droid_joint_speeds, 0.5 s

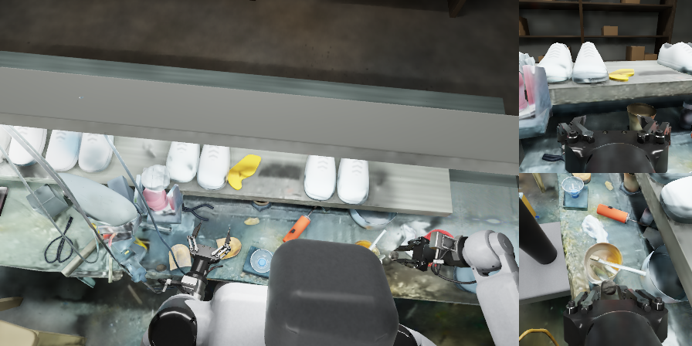R joints -142 20 100 119 21 -12 -71, 264 -344 184, 10 43 -90, 99 -16 3, 27. L joints 127 -69 -31 -135 -13 -8 -6, 302 204 174, 96 -15 -25, -15 -99 1, 88. Camera -17 56 1360, 39 2 -92, 10 -99 2

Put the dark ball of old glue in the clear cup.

[-0.16, -0.45, -0.15, 0.10, 0.29, -0.02, 0.66, 0.87, 0.00, 0.00, 0.00, 0.00, 0.00, 0.00, 0.00, 0.00]
